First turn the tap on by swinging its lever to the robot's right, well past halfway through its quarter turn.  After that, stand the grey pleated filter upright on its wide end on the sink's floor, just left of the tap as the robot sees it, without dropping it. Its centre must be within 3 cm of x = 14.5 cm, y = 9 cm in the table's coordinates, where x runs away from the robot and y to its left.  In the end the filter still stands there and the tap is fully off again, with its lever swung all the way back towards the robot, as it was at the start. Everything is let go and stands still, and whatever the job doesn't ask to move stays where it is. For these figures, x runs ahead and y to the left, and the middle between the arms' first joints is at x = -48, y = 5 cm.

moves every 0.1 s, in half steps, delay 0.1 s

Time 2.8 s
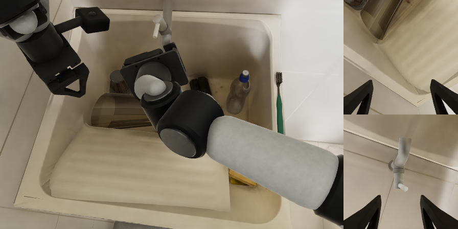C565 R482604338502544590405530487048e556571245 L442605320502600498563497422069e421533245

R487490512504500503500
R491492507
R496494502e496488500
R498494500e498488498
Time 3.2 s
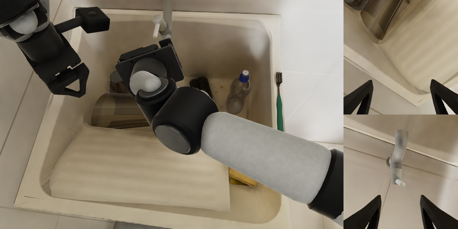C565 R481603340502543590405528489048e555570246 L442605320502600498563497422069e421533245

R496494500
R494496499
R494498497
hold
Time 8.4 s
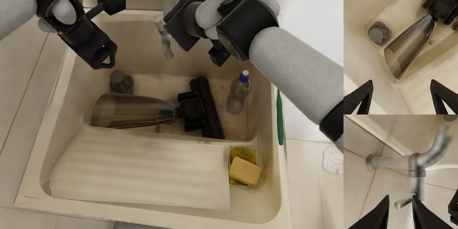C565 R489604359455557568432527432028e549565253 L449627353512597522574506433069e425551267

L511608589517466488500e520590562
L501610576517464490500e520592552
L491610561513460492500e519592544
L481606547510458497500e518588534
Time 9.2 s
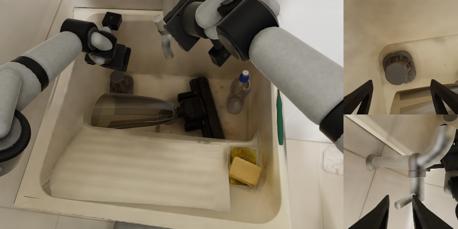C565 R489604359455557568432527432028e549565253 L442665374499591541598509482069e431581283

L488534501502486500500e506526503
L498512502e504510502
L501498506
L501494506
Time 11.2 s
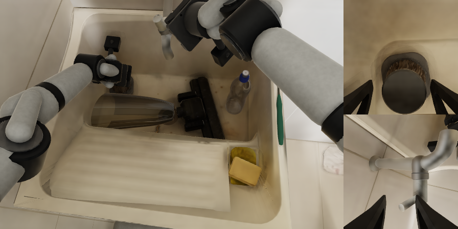C565 R490604360456557569432528433036e549566253 L438684375497588548599510488069e430594284

L502518498
L500518496
L496516497
L498510498500500500495
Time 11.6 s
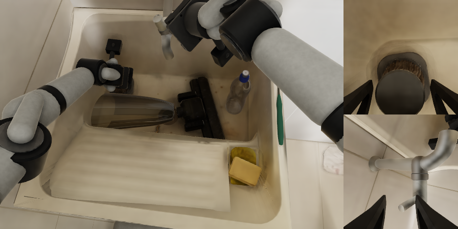C565 R490604360455557569432528433036e549566253 L439687374497587549599509489069e430595284

L502504500502500500495
L500502500500502500490
L500504498500502500490
L498504498500500500490
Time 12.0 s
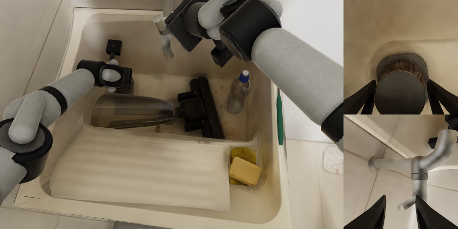C565 R490604359455558569432527432036e549566253 L439687375498587550599509488055e430596284

L498502498498500500490
L500502498498500500490
L498502498500500500490
L502504496500500500490
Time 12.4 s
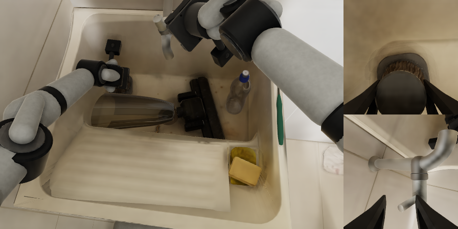C565 R490604359455558568432527432036e549566253 L438687375497587550599510488050e430596284

L504502498500500500495
L504502498498500500495
L504502498498500500495
L504504498500500500505
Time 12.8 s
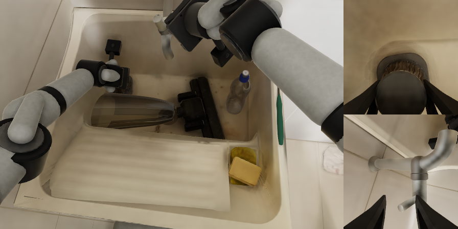C565 R490604359455558568432527432036e549566253 L439687375497587550599510488050e430596284

L502504498
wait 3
L508484503
L517464508500502500500
L545460509502512498500
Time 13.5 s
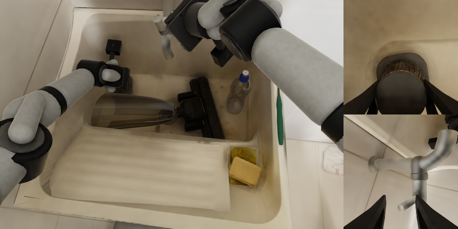C565 R490604359455558568432527432036e549566253 L439687374497587548599510488050e430595284

L570464510504520498500
L561472509506518499500
L561484503506522499500
L565488502506526499500
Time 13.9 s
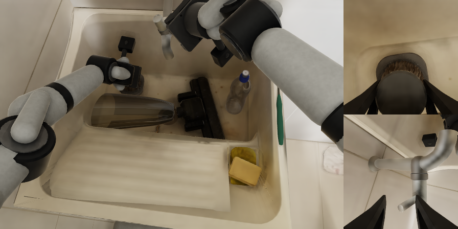C565 R490604359455558568432527432036e549566253 L452684373505587549597509476049e433593284

L557484507508522499500
L567482508508522499500
L563482506508522499500
L559486505508520497500
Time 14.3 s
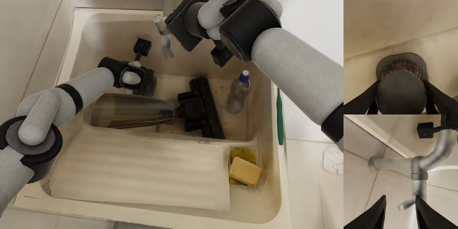C565 R490604359455558568432527432036e549566253 L464684373513586550592508461049e436593284

L535486508506514499500
L523494509506510499500
L523502507504508500500
L521504508504506500500
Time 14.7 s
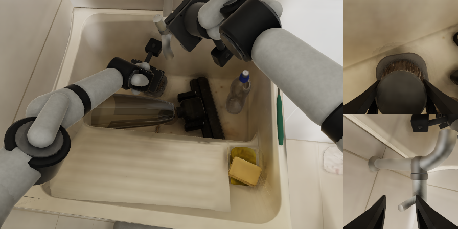C565 R490604359455558568432527432036e549566253 L470683374518584551588509454049e439594283

L520506502502506500500
L516502502
L507502507
L501504508
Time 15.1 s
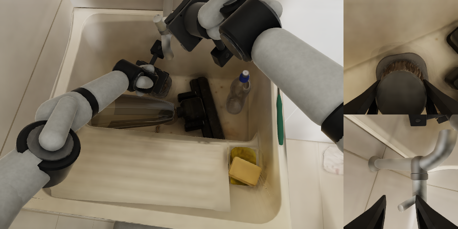C565 R490604359455558568432527432036e549566253 L472685373519584551587509452049e442596282

L502508504
L506508503
L505504505
L504504502
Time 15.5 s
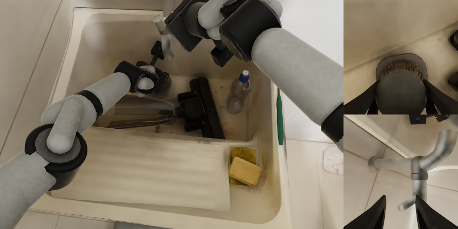C565 R490604359455558568432527432036e549566253 L473686374518584551587510452049e444598282

L502502500
hold
hold
hold
L500502500502500500528
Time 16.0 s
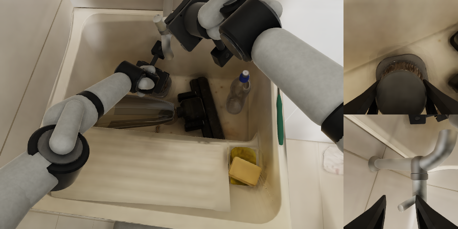C565 R490604359455558568432527432036e549566253 L473686374519584551587510452049e444598282

L500502500502500500528
L502498502500500500518
L495492509
L497494504
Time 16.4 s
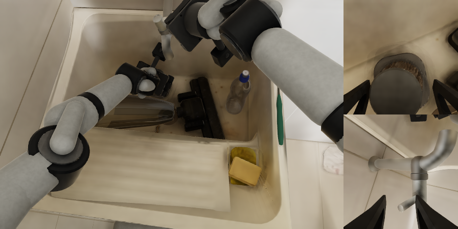C565 R490604359455558568432527432036e549566253 L472687374518583552587510452075e444598282

L506498497
L504498500
L498478500498500502500
L496456498495498505500
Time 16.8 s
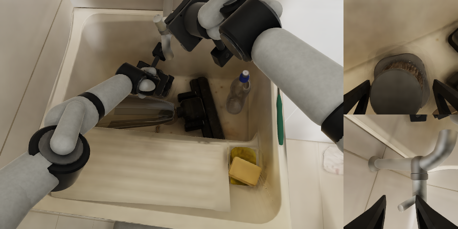C565 R490604359455558568432527432036e549566253 L474688373519584550587509451075e444597282

L486434502491498505500
L475422507489498507500
L447440508491498507500
L436460506491498505500
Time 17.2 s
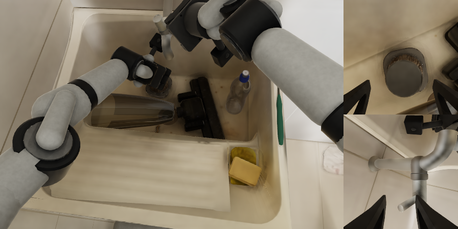C565 R490604359455558568432527432036e549566253 L470675373515588544587509451075e442590282

L430478502491498505500
L436482502493498507500
L444482503495498507500
L452484502495500505500
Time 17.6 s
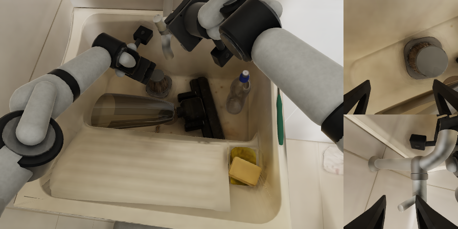C565 R490604359455558568432527432036e549566253 L458672373512591539588509453075e438586283

L460488501
L470490502
L476492501498500502500
L480492502496500502500
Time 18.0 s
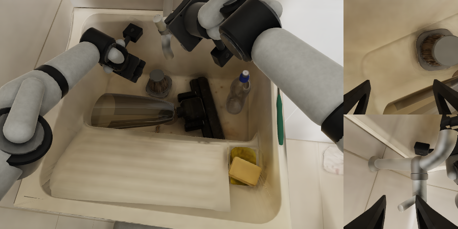C565 R490604359455558568432527432036e549566253 L452671373511592537587509452075e435584283

L480492500
L480494502
L486496498498500502500
L482494500
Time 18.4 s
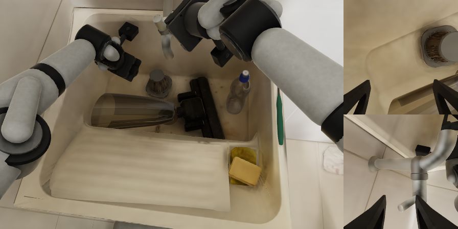C565 R490604359455558568432527432036e549566253 L449670373510593535587509452075e435584283

L480492502498500502500
L486494502
L492496501
L496498500
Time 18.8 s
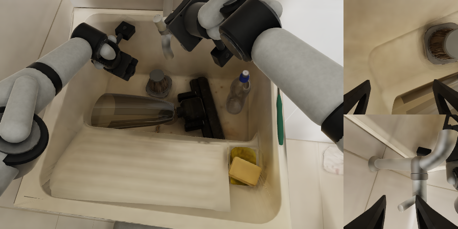C565 R490604359455558568432527432036e549566253 L447669373510593535587509452075e434584283

L496498500
hold
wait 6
R493504493
R486506484500498500500
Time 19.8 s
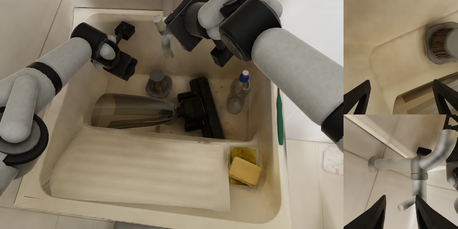C565 R490605359455558568432527432036e550566252 L447669373509593534587509452075e434584283

R481506478
R485504480
R481504476
R477504473502504500500
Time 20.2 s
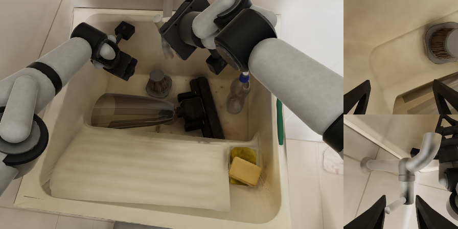C565 R487606355455557568432527432037e551566251 L447669373509593534587509452075e434584283

R473504477502508500500
R476504483502510502500
R479502492506520501500
R477504495508528503500
